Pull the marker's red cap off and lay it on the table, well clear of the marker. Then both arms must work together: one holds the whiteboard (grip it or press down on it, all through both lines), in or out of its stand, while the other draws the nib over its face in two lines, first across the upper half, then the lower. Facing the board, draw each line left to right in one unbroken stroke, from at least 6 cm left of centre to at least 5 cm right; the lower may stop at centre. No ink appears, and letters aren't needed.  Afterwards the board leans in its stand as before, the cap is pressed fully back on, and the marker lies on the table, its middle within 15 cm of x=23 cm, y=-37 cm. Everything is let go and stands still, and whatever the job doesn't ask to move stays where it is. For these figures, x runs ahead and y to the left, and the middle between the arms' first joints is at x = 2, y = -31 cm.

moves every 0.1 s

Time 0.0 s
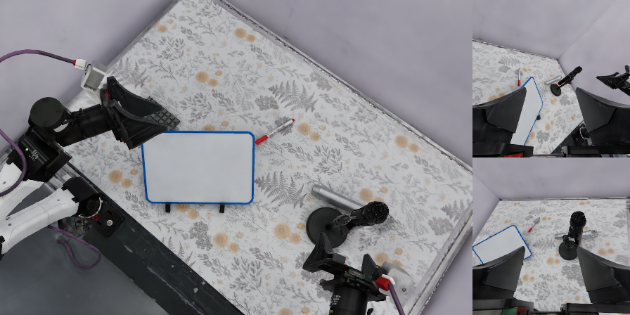C573 R557684261531526591589527462091 L466681327593499536528438427092

R497505509495494499490 L511510505498501506494
R493509518490487498490 L523520510496503512494
R488515531483477495483 L541535517494505522489
R485517539480470492490 L551540522494506528492
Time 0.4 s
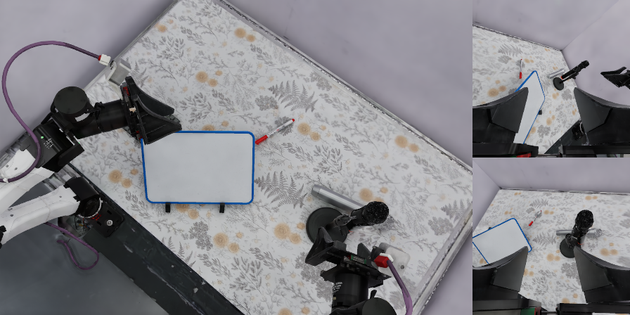C573 R556688267520536591592524470076 L475690331593516532534436431082

R480520543478464489483 L556541523497506531488
R477523543478462488490 L556542524500507531493
R475523540480461488483 L554543522502507530489
R475521537483462488490 L554542523504507529493
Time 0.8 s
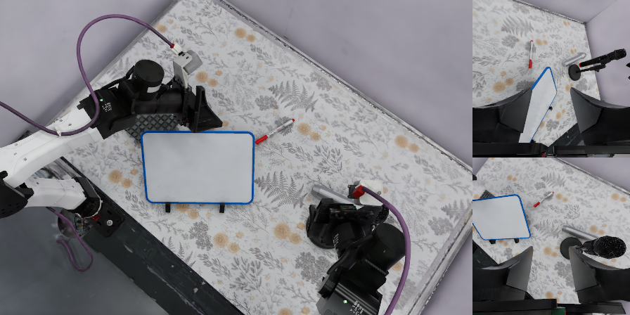C573 R552696283493556582599513500058 L495708338584549522550445433069

R478520530486466489483 L553545523505508528488
R479518524489470491489 L553548522506508527493
R484509511494479494492 L550550522507508525488
R488501503498486496500 L549551521508508524493
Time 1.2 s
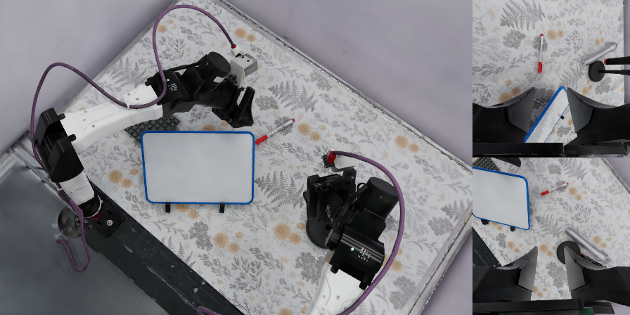C573 R548703292478567571597507523044 L513726346569570517558461428056

R492496497500492498500 L547552519509509523488
R493492498502494499500 L546554518509509522493
R493492499502495500500 L538553513510509519489
R494492500502496500500 L531551509510509517493
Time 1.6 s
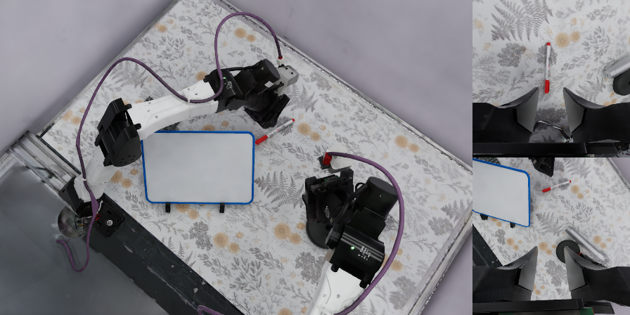C573 R547703291477568569596506526044 L529743351556581517558476422046

R495492500502496500500 L515540502509507513488
R496495501 L507526499508506508493
R497499501 L500509498506504504495
R498502500 L500498500505503501500
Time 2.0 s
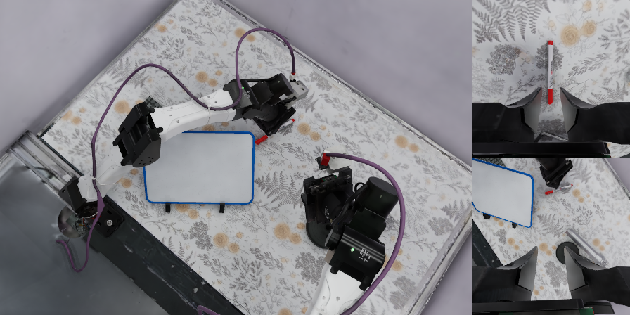C573 R546701291475567570595505529044 L532757351547587518556487418035

R499502500 L501495502503502500500
R501502500 L502494501503502499500
R501502500 L502494501502502499500
R501502500 L502494501502502499500
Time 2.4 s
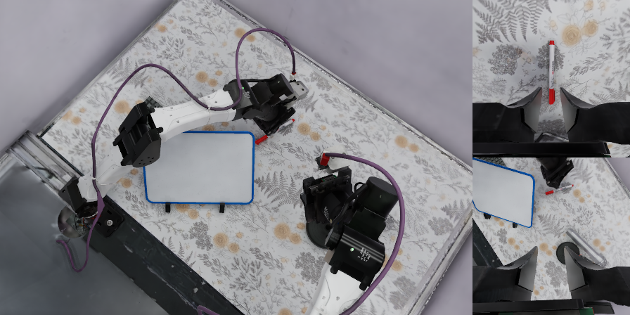C573 R546701291474567570595506530044 L532757351546587519555488417035

R501502500 L503494500
L503494500
L503494500
L503494500
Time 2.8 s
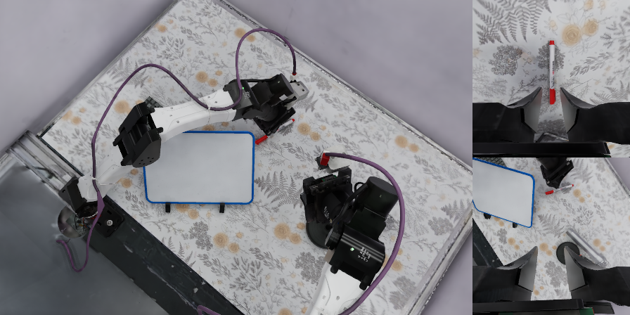C573 R546701291474567570595506530044 L532757351546587519554489417035

L503494500
L503494500
L502495500
L501496500
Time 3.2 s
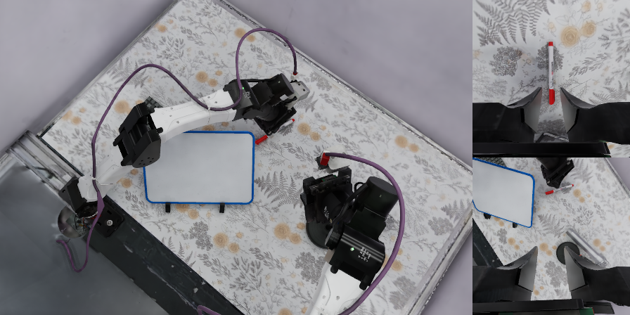C573 R546701291474567570595506530044 L532756351547586519554489416035

L500497500
L500498500
L500498500
L500498500
L500498500
L500498500
L500498500
L500498500
L500498500
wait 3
L496503497498500503500
L492508494496500507500
L487514490493500511500
L484521487491501514500
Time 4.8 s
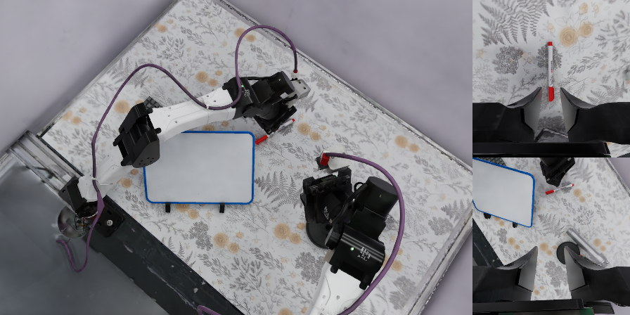C573 R546701291474567570595506530044 L532753351547586519554489416035

L480536484489501518500
L475550480486502522500
L477551480487502521500
L480542482488501517500
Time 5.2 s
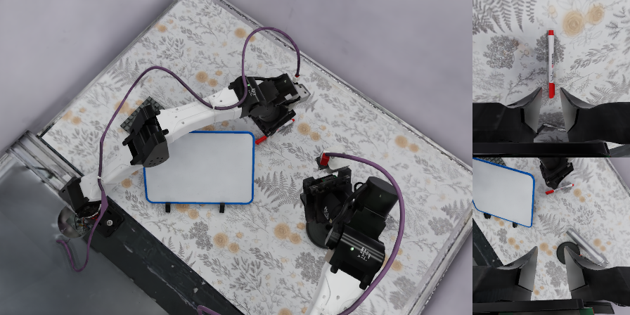C573 R546701291474567570595506530044 L529759349537592513555490417035

L484533486491501512500
L488528488493501509500
L491527491494501507500
L491529491494501507500
L491529491494501507500
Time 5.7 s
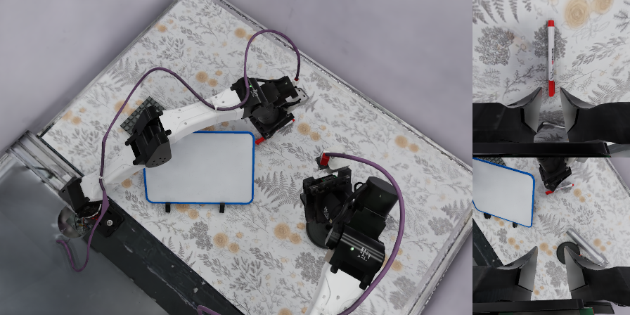C573 R546701291474567570595506530044 L528760348534594511555490417035

L491529491494500507500
L492527492495500506500
L493526493495500506500
L493525493495500506500
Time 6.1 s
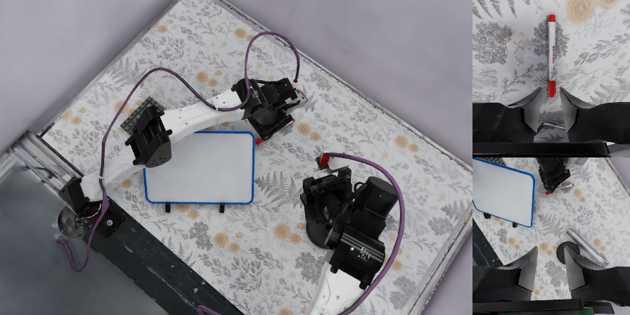C573 R546701291474567570595506530044 L527762347532594510555490417035

L495521493495500505500
L495521494496500505500
L495518495496500504500
L496511496497500503500
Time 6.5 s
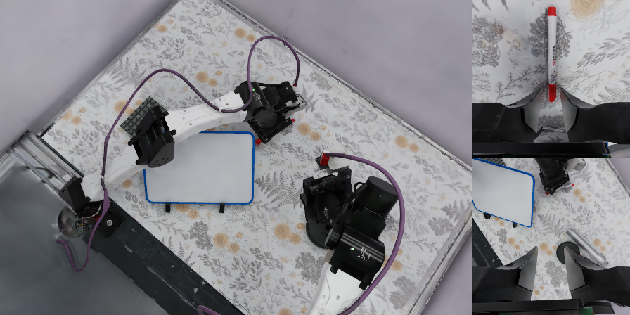C573 R546701291474567570595506530044 L526767346529595507555490417034

L497503497
L497500498
L498499499
L498499499
L498499499
L498499499
L498499499
L498499499
L498499499
hold
L498501499
L498503499
L497504499
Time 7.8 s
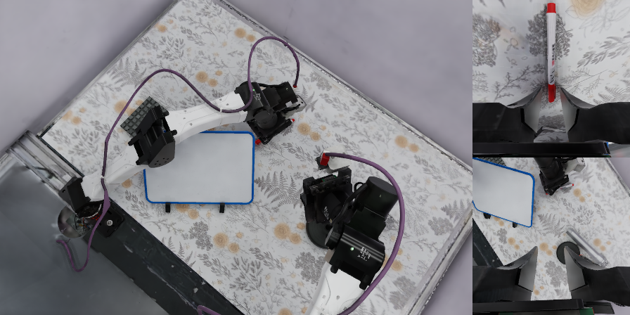C573 R546701291474567570595506530044 L526768346529595506555489417034

L496506498
L496506498500500501466
L496506498500500501466
L497505498500500501478
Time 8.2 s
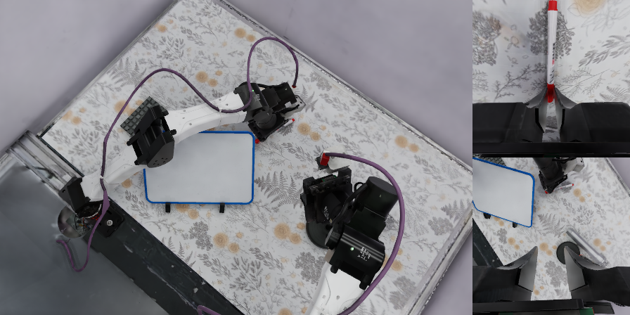C573 R546701291474567570595506530044 L526768346529596507555490417013

L498505498500501501488
L498505498499501501488
L498505498499501501488
L498505498
L498505498
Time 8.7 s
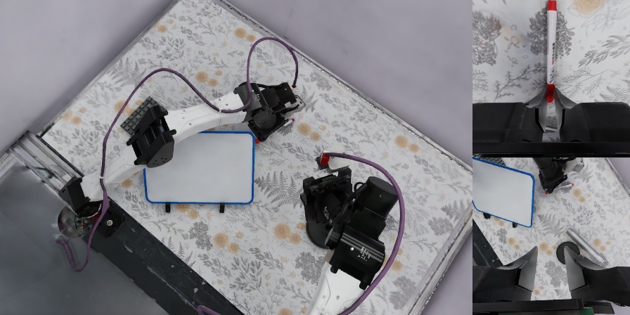C573 R546701291474567570595506530044 L526768346529595507555489417013

L498504498
L498504498
L498504498
L498504498
L498504498
L498505498
L498505498
L498504498
L498504498
L498504498
L498505498
L500497500500501500490
L501490502
L508484507503501495490
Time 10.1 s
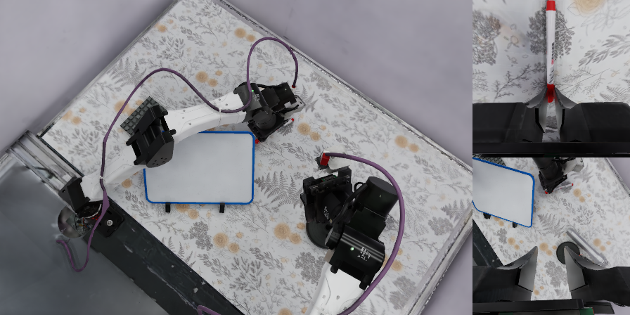C573 R546701291474567570595506530044 L525768345528596506555489417013

L515478513506500490490
L526471521511499484490
L533464527514498479490
L540455533517498475490
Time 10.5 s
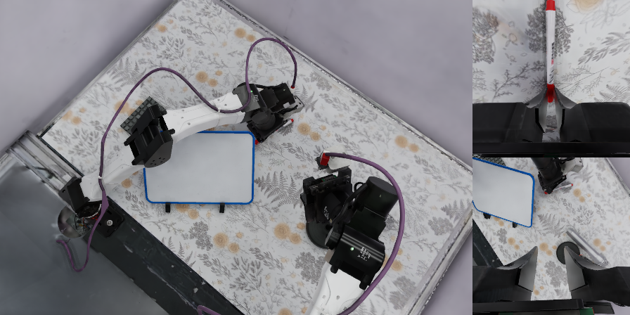C573 R546701291474567570595506530044 L526768345531595507554488417013

L545445537519497472490
L545431529521504473490
L543417519523511475490
L539406503526521473490
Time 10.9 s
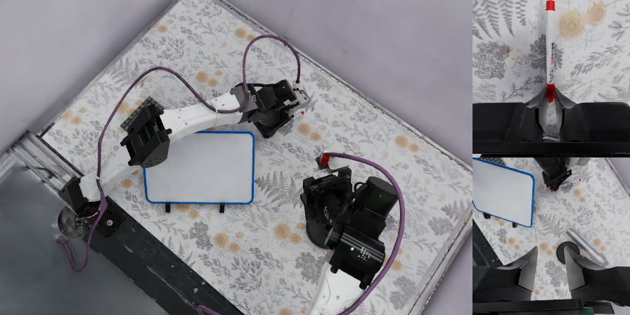C573 R546701291474567570595506530044 L533762348543589513549489413013

L537398489529530471490
L533398480531535468490
L532399478531538466490
L529408479531538464490
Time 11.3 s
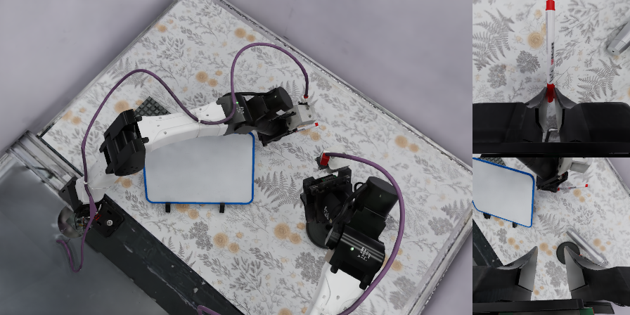C573 R546701291474567570595506530044 L535748339559580512522498402013

L527415480531538463490
L522422480531538463490
L521423479531538461490
L518426479533538460490
